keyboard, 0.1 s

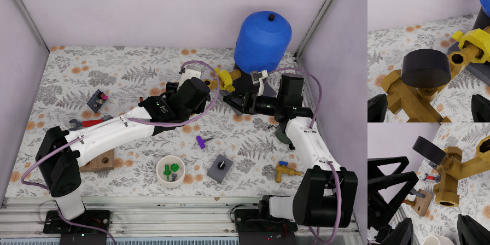R 170 706 485, -89 27 36, 43 77 48, 38. L 44 696 513, 19 51 84, 97 2 -23, 75. Camera 956, 3 87 49, 100 -4 0

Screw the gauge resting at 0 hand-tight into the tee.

L> d1 f2 w4
